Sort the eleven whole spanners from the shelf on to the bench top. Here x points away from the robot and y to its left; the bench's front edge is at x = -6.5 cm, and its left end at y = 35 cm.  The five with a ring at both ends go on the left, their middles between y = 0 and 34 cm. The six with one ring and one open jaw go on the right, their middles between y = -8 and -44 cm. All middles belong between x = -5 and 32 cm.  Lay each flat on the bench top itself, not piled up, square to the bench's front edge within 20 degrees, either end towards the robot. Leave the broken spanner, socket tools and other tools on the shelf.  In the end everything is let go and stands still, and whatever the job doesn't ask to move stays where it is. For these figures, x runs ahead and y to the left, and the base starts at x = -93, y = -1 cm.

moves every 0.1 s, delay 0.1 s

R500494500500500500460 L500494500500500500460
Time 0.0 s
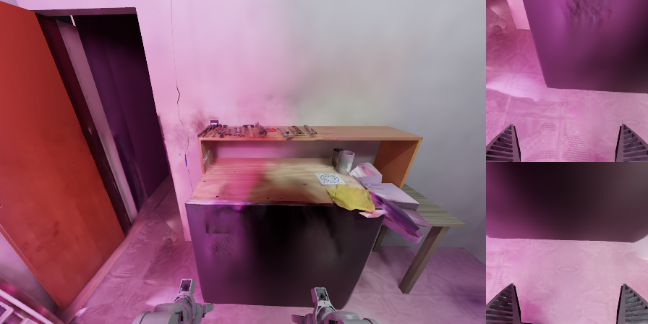C524 R564718347500587548600501498119e552611232 L451714356502585553600497501119e438612234 E500524

R500488500500500500460 L500488500500500500460
R500486500500500500460 L500485500500500500460
R500486499500500500460 L500486499500500500460
R500486499500500500462 L500486499500500500463
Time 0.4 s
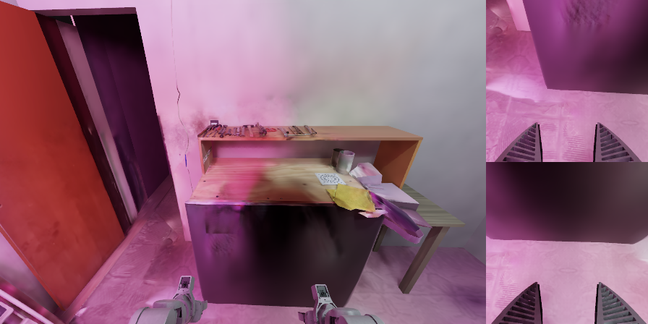C524 R563714348500587549600501499054e552611231 L451709356502585553600497501053e438612233 E500524

R500492499500500500486 L500492499500500500487
R500498499 L501497500
hold
hold
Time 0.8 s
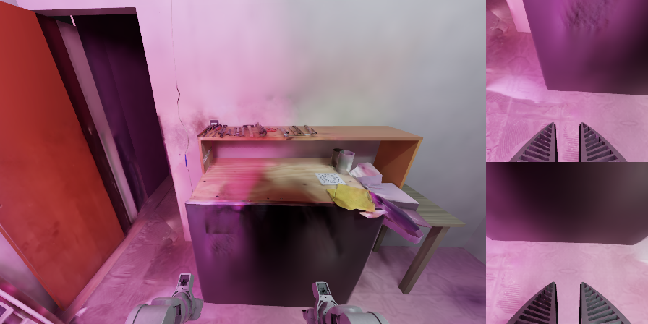C524 R563711347500587549600501499027e552611230 L451706356502585553600498501027e438612233 E500524

hold
L503497504e500500502
L509489516503501499500e498501508
L518475535507503498500e495501515
L524461552510505497500e492501524
L532447564513506497500e490500533
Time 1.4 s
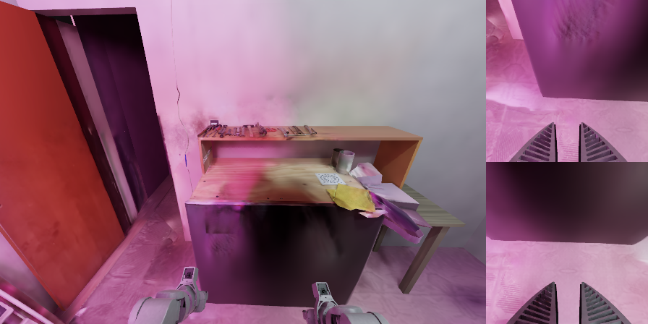C524 R563711347500587549600501499027e552611230 L455702361504583556600496499027e437612235 E500524

L539434572515506496500e488498539
L543423575516507496500e486495545
L547412575518509497500e484491550
L551403571518510496500e482486554
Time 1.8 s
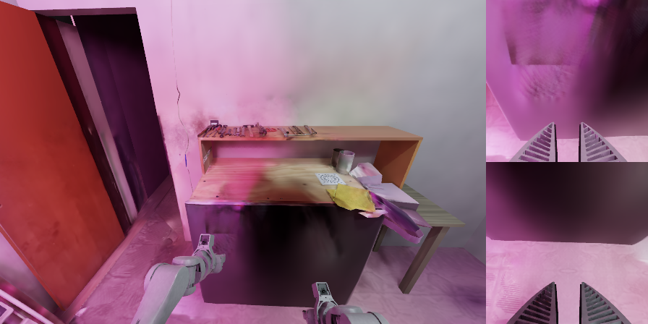C524 R563711347500587549600501499027e552611230 L473679387515571569599490488027e433611250 E500524

L551398564518510496500e481480556
L550396555517510497500e481475557
L548398545516510498500e481469557
L544401536515509499500e480462556
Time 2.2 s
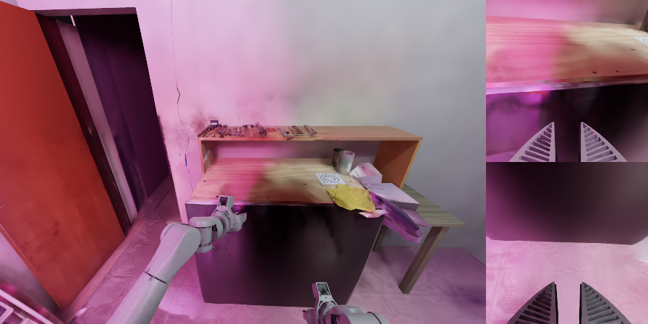C524 R563711347500587549600501499027e552611230 L501636412533550580594488468027e426602274 E500524

L537407528513508500500e479457553
L528414522511507501500e480452549
L519423517509506502500e480447543
L510432513507504503500e480444538
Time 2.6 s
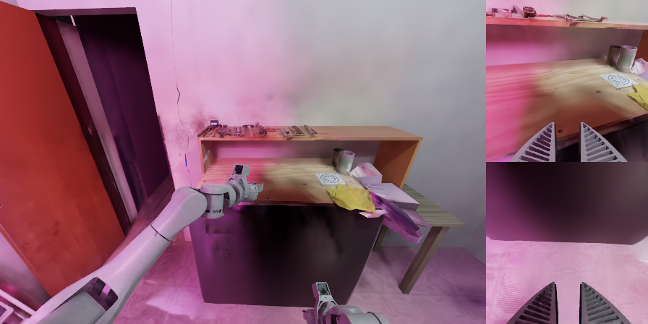C524 R563711347500587549600501499027e552611230 L518603419545538581589493455027e418585294 E500524

L499440512505501504500e480442531
L490447512503499504500e481441525
L480452513502497504500e481441518
L471457513501495504500e481443511
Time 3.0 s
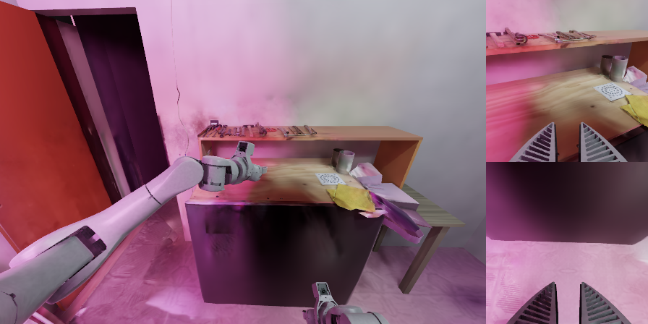C524 R564711347500587549600501499027e552611230 L520585421545538581588498452027e411563306 E500524

L464461513500494503500e482446506
L460464512499493503500e483449501
L457467511499491503500e485453497
L456469509498490502500e487458495
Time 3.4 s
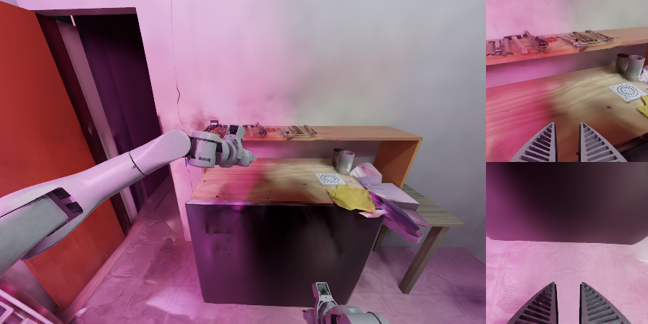C524 R564711347500587549600501499027e552611230 L507574424536544582591501459027e405543308 E500524

L457472507498491501500e488463492
L460476506499491500500e489469491
L464479504499492500500e491474491
L472482502499494500500e493480492
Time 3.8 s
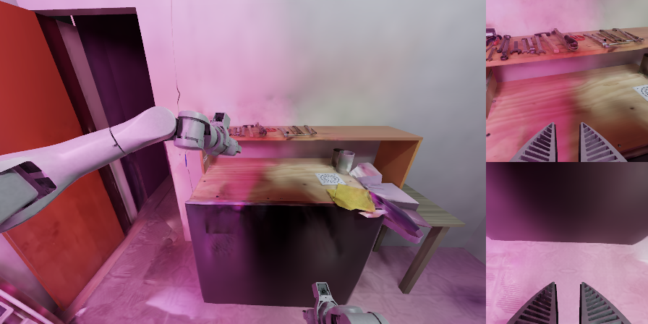C524 R564711347500587549600501499027e552611230 L491567425525548584596500471027e400529306 E500524

L479486502499495500500e495486494
L487491501500497500500e497491497
L494495501e498496498
L498497501
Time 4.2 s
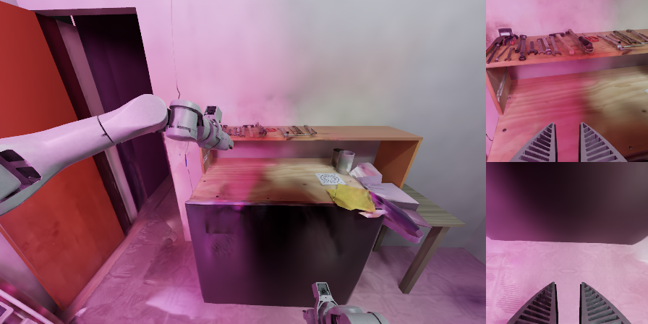C524 R564711347500587549600501499027e552611230 L484563426520549585597501476027e398524304 E500524

hold
hold
hold
R501498504e502501503
R502492515501499501500e507502509
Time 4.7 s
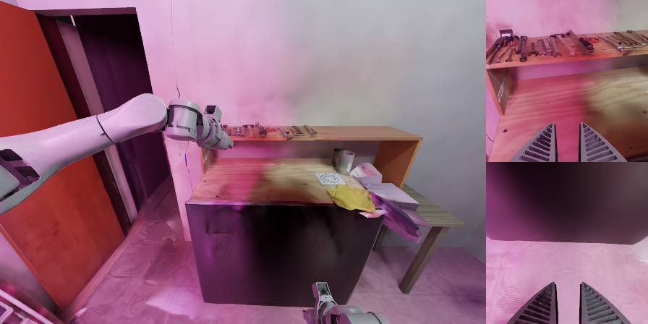C524 R563711347500587549600501499027e553611231 L484563426520549585597501476027e398524303 E500524

R504481532504498501500e515504517
R505471546506497502500e523504525
R509461557507496501500e529503533
R512450566508495501500e535500541
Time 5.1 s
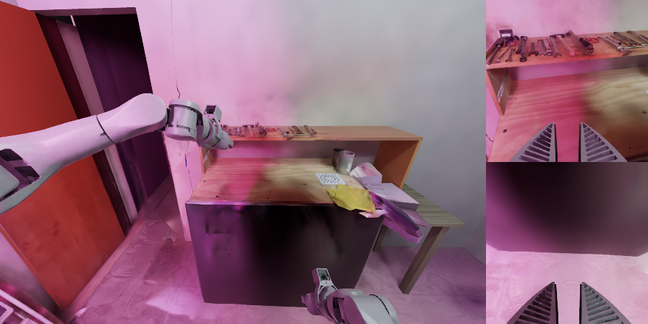C524 R564702360495584553600505501027e560612238 L484563426520549585597500476027e398523303 E500524

R515437572509494501500e541496547
R520426574510494500500e545490551
R523416573511494499500e547483553
R526407569510494499500e549475554
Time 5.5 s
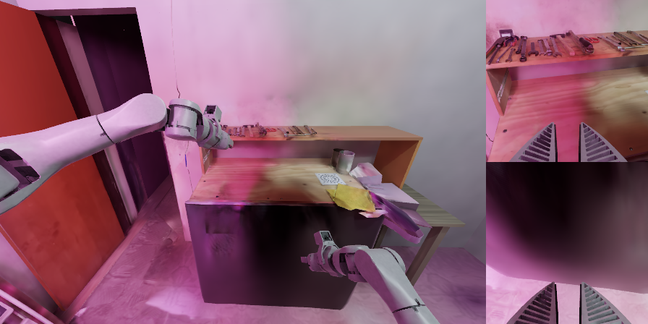C524 R569677387488577563599508510027e576610256 L484563426520549585597500476027e398523303 E500524

R529399562510495499500e550466554
R533392555510496498500e549459549
R533389544509496497500e547452544
R534386534509497497500e545448537
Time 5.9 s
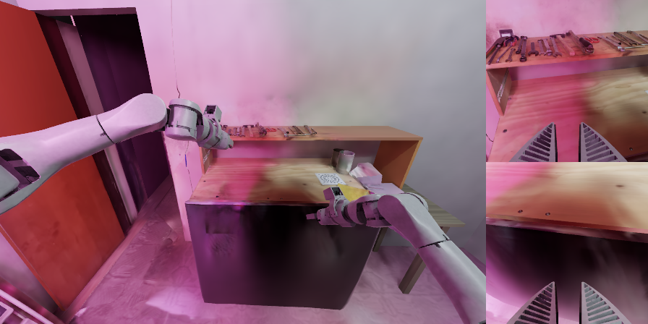C524 R576642407482569570598507518027e593599273 L484563426520549585597500476027e398523303 E500524

R534388524509498498500e541445528
R532394515508498498500e537446521
R530402506507499498500e532448514
R525410499506500499500e527452507
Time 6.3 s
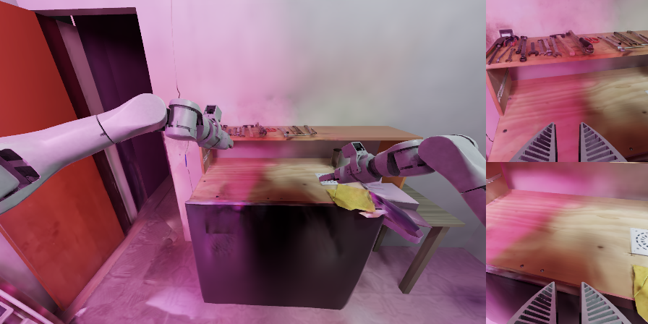C524 R587594417479560577597504524027e611576285 L484563426520549585597500476027e398523303 E500524

R522424495506500499500e522458502
R519438493505500499500e517467499
R513455493503500499500e512475499
R509471496e507484499
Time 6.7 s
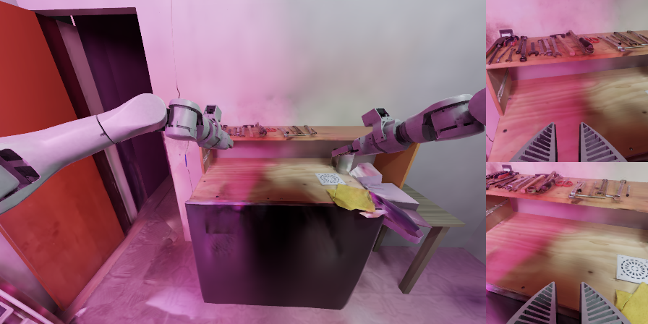C524 R594566414478555581597501525027e619561286 L484563426520549585597500476027e398523303 E500524

R505489498e503494499
R503498500
hold
hold
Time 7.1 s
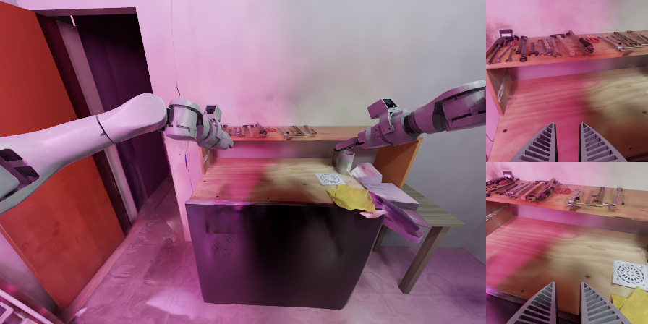C524 R595561413479554581597501525027e621557286 L484563426520549585597500476027e398523303 E500524

hold
B505499500
B510498500
B514498500
B519497500
B521496499
B522495499
B522495500
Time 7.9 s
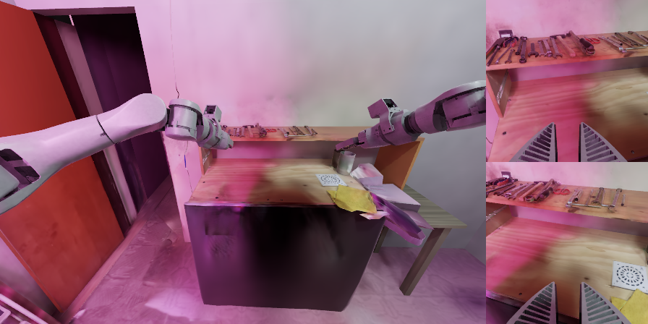C525 R596561417479554581597501524027e621557289 L485563430521549585597500476027e398523308 E500524

B522495500
B522495499
B523495499
B523496500
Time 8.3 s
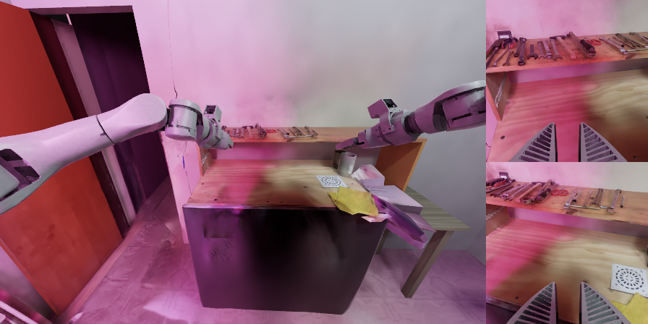C524 R595559418478555581597501526027e621556290 L483561429520549585597500477027e398522307 E500524

B523496500
B523496499
B522495499
B522495500
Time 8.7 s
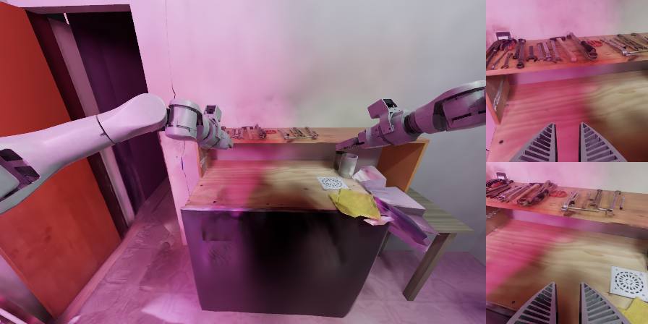C524 R593559416478555581597501526027e619556288 L481561427520549585597500477027e397522304 E500524

B522495500
B522495499
B523495499
B523495499
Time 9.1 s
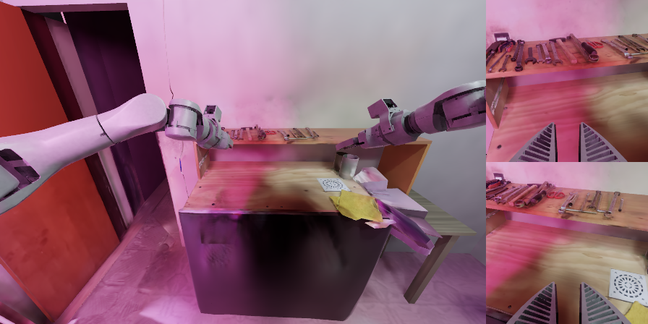C525 R599560415478555581597501526027e625557288 L487562427520549585597500477027e402523304 E500524

B523495499
B523495499
B522496499
B522496500
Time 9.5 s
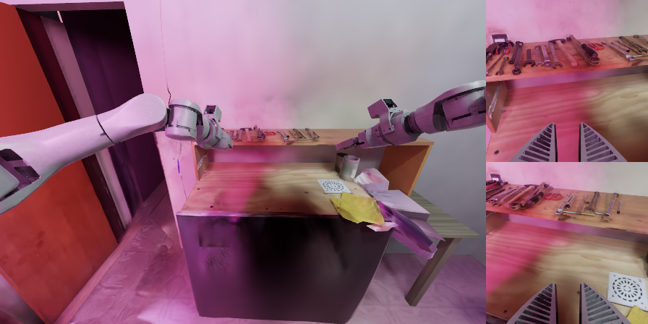C524 R594559422477555581596501527027e621555295 L482561433519549585598500478027e398521309 E500524

B522496500
B522495499
B523495499
B523495499
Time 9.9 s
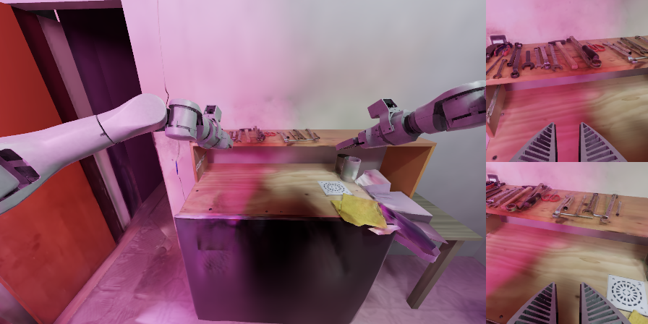C525 R596563417477555581596501527027e624559290 L484564427519549585598500478027e401525303 E500524

B523495499
B523495500
B522495500
B522495499
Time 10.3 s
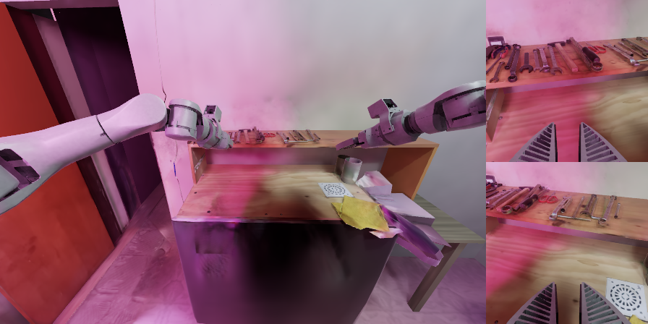C525 R596563413480555581597501524027e620559285 L484564427521549585597500475027e397525305 E500524

B522496499
B522496499
B523496499
B523495500
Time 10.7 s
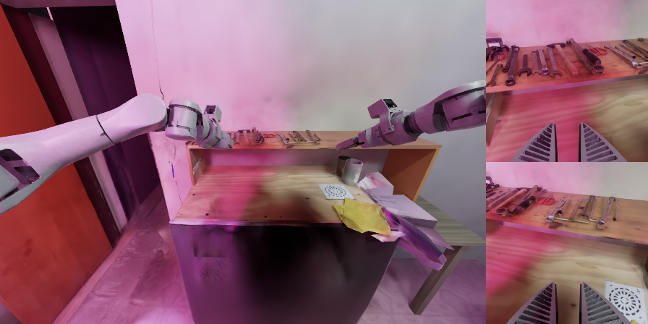C524 R595559416478555581597501526027e621555289 L483560427520549585597500477027e398521304 E500524

B523495500
B523495499
B522495499
B522495499
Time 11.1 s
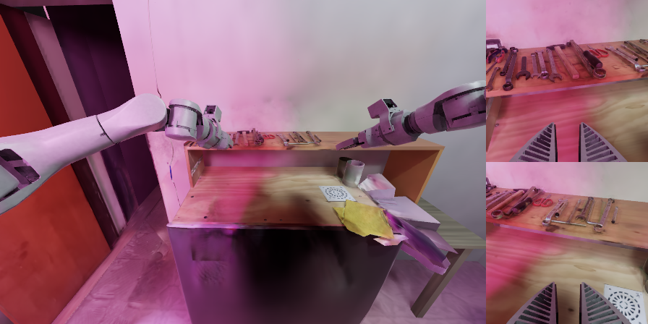C524 R594561416479555581597501524027e618557289 L482563430521549585597500476027e396523308 E500524

B522495499
B522495499
B523496499
B523496500
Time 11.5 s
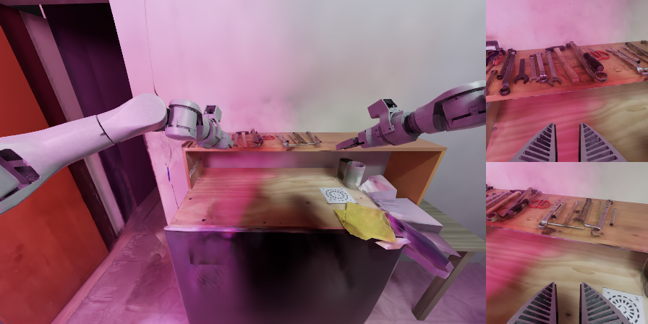C525 R596561416478555581597501526027e623558289 L484563427519549585597500477027e400524304 E500524

B523496500
B523495499
B522495499
B522495499
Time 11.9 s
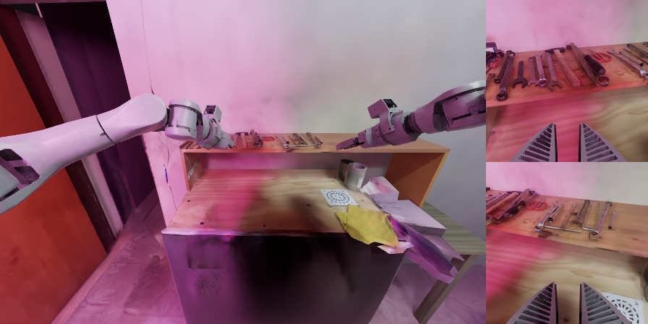C525 R596567414478555581597501525027e621563286 L484569426520549585597500477027e399529303 E500524

B522495499
B522495499
B522495499
B523496500
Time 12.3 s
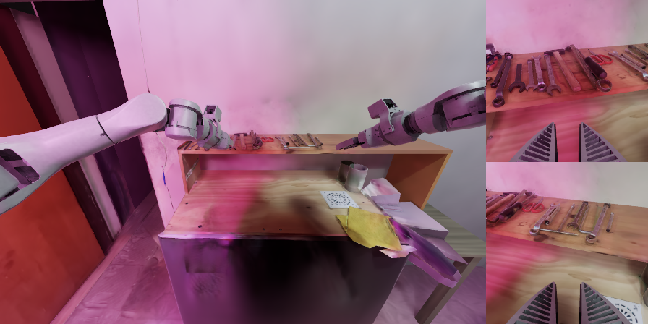C525 R595563420478555581597501525027e620560293 L483565432520549585597500477027e398526310 E500524

B523496500
B523496499
B523495499
B522495499
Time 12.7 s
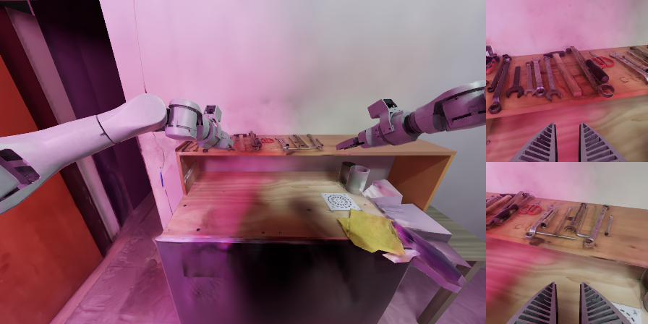C524 R594561415479555581597501525027e619557288 L483563428521549585597500476027e397524305 E500524

B522495499
B522495500
B522495499
B523495499
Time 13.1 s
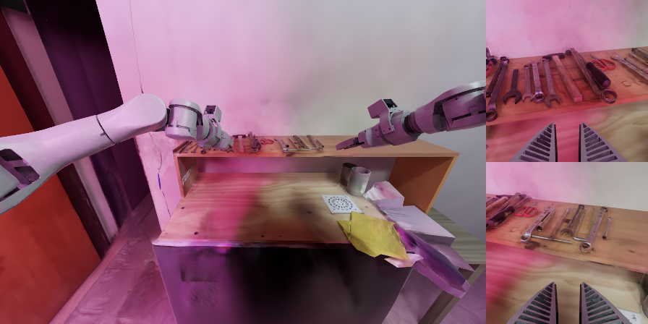C524 R592560418478555581597501525027e617556290 L480562430520549585597500477027e394522307 E500524

B523496499
B523496500
B523496500
B522495499
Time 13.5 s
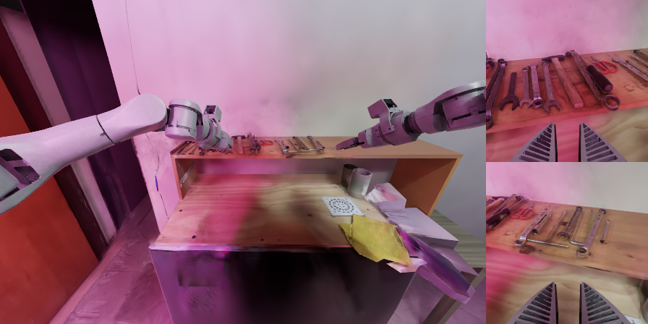C524 R594561413479555581597501524027e618557286 L482563426521549585597500476027e396523305 E500524

B522495499
B522495499
B522495499
B523495499
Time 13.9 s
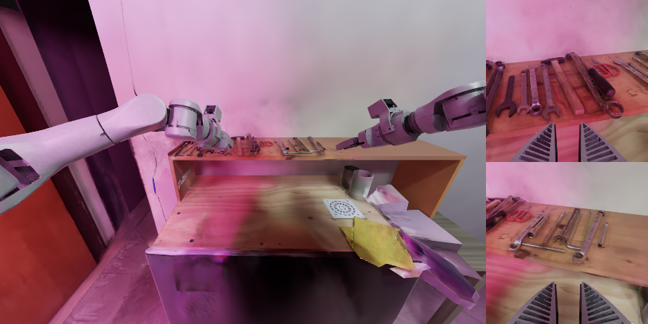C524 R598559417478555581597501525027e623555290 L486561429520549585597500477027e401521307 E500524

B523495499
B523495500
B523496500
B522496499
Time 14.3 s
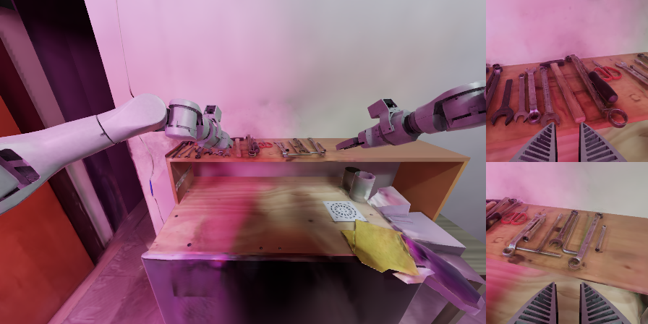C524 R597560415479555581597501525027e621556288 L485562428521549585597500476027e399522306 E500524

B522496499
B522495499
B522495499
B522495499
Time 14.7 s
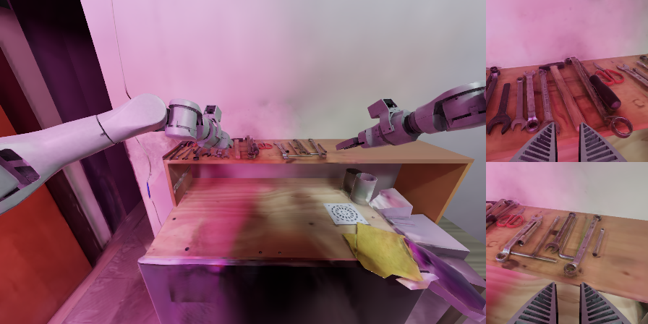C525 R596561414479555581597501525027e621557287 L484562427520549585597500476027e399523304 E500524

B523495500
B523495500
B523495499
B523496499
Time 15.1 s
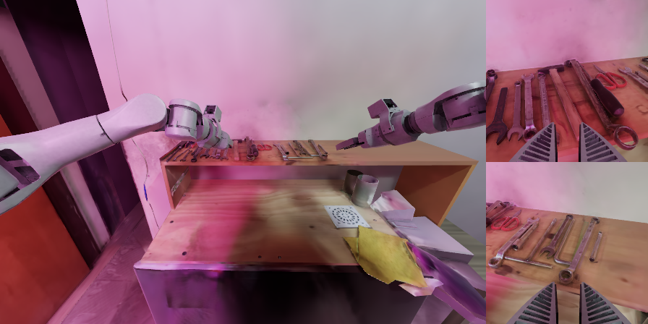C525 R592561416479555581597501525027e617558289 L480563429521549585597500476027e395524306 E500524

B522496499
B522496499
B522495499
B522495500
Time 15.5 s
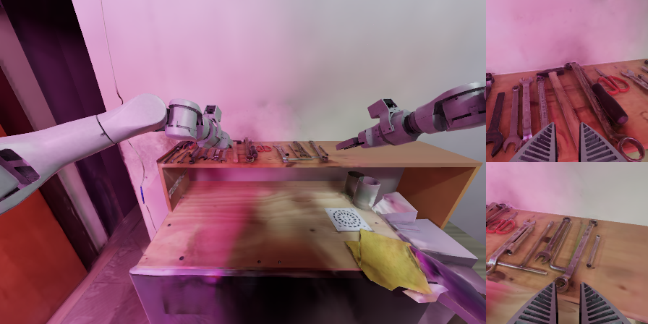C524 R592557417479555581597501525027e616554289 L480559430521549585597500476027e394520308 E500524

B523495500
B523495499
B523495499
B523495499
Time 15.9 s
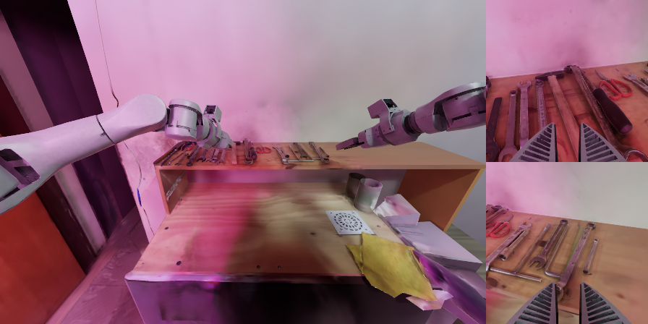C524 R594560415478555581597501525027e619556288 L482562427520549585597500477027e397522304 E500524

B522496499
B522496499
B522496499
B517496500
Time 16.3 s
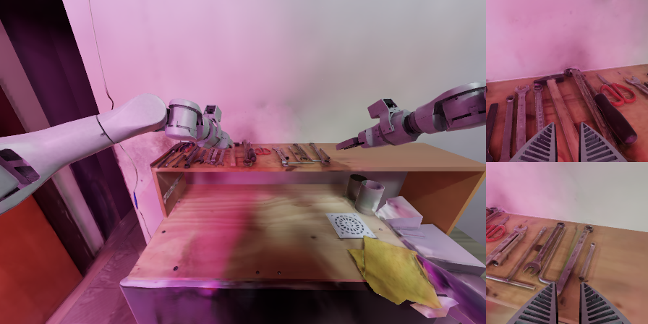C525 R595560414479555581597501525027e620557287 L483562426520549585597500476027e398523304 E500524

B513497500
B508498500
B505498500
hold
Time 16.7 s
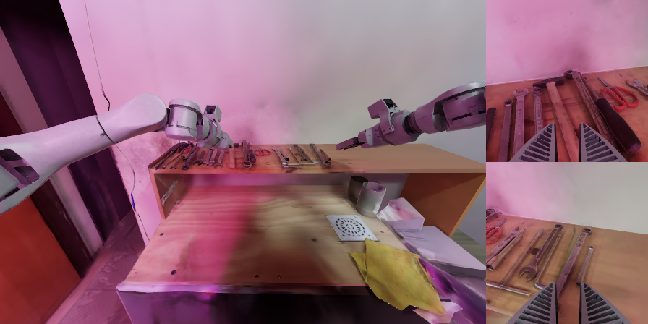C524 R592558417480555581597501524027e616554289 L480559430521549585597500475027e394520309 E500524

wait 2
L501498504e502500502
L503491513502499499500e508502508
L507481526504497499500e516504515
L511477536505496499500e525506522
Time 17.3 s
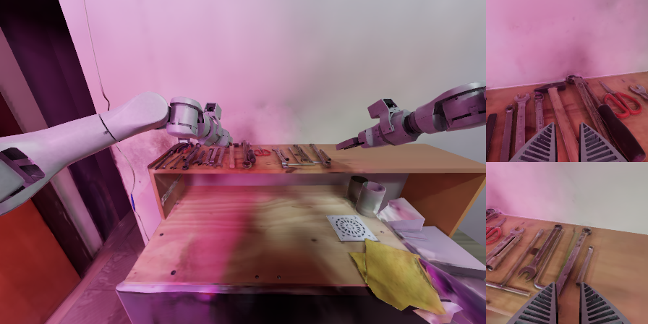C524 R592558417480555581597501524027e616554289 L480556434520547586597500477027e396521311 E500524

L515477541506495499500e533508526
L518480542505494499500e539509527
L520487540503494498500e545510527
L522496536501493498500e548511524
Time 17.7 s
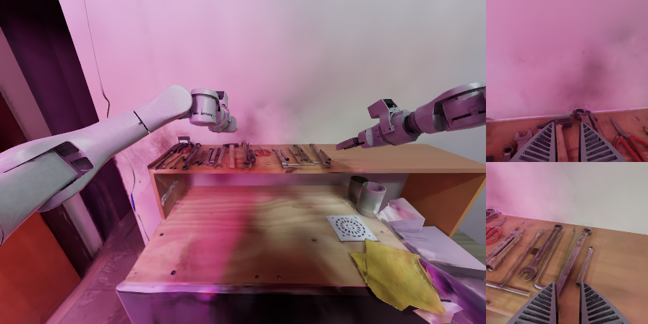C524 R592558417480555581597501524027e616554289 L484545452513539591599500486027e409523320 E500524

L523509530499493499500e551511521
L526521522496494499500e551511517
L526530514494494500500e549510512
L526536506493495501500e544509508
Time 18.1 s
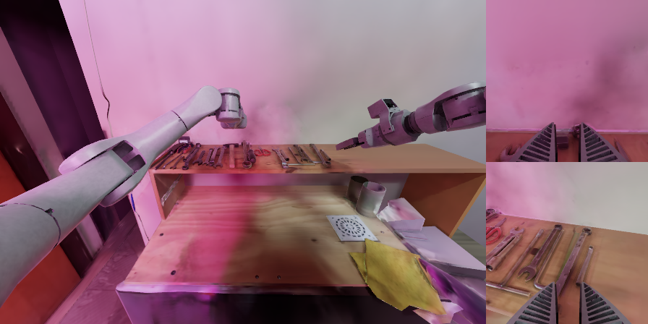C524 R592558417480555581597501524027e616554289 L490548464503540592600498498027e428527327 E500524

L525536500494497501500e536507504
L519530497495498501500e526506502
L511518498497499500500e517504501
L507509498e508502500
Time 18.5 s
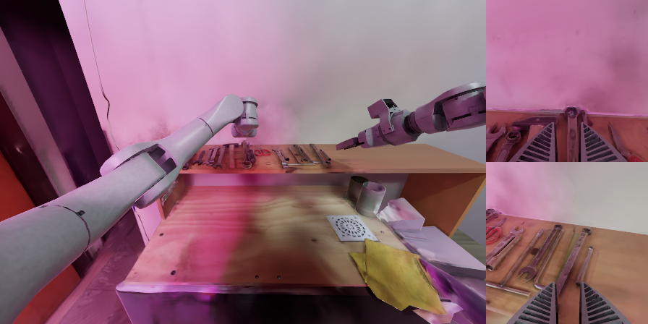C524 R592558417480555581597501524027e616554289 L497559465498546589600499503027e441529329 E500524

L502504499
L501502500
L501502500
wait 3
L501513502e503502500
L502534504499499500500e505507500
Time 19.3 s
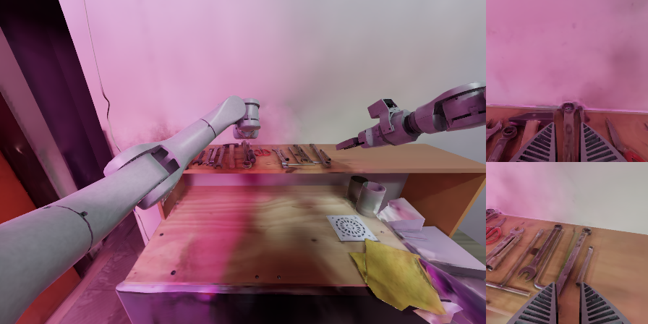C524 R592558417480555581597501524027e616554289 L499561465498547588600500503027e443530329 E500524

L500540504e505509500
L500522502e503506500
L500506501
hold
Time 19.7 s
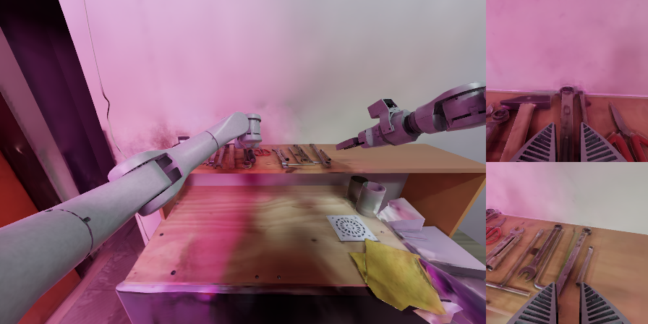C524 R592558417480555581597501524027e616554289 L499572466497548588600500504027e444532329 E500524

hold
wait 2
L499500500501500500493
L499500500501500500493
L499499500500500500477
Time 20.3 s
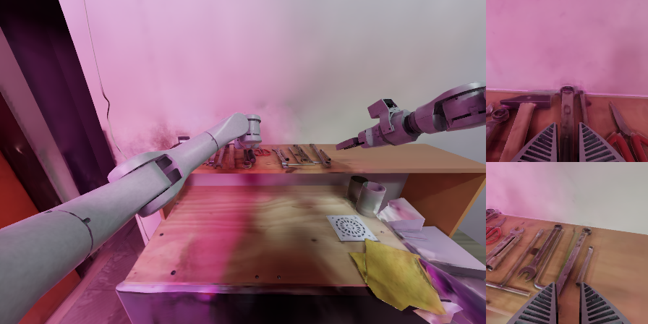C524 R592558417480555581597501524027e616554289 L499572466497548588600499504022e444533329 E500524

L499499500500499500480
L499499500500500500486
L500499500500500500486
L500499500500500500486
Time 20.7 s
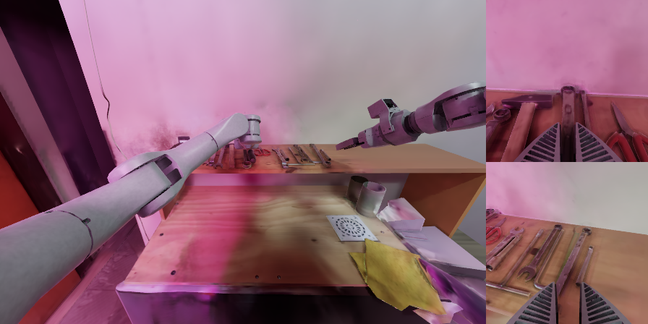C524 R592558417480555581597501524027e616554289 L499572466496548588600500504015e444533329 E500524

L500494499
L500488498
L500483498
L499483499
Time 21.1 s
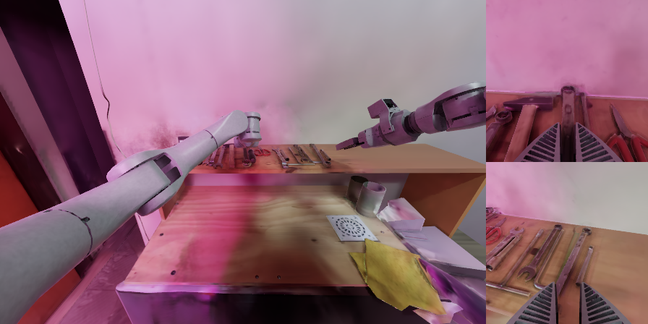C524 R592558417480555581597501524027e616554289 L499570465497548588600500504015e443532329 E500524

L499484499
L498484498
L499484498
L499483499
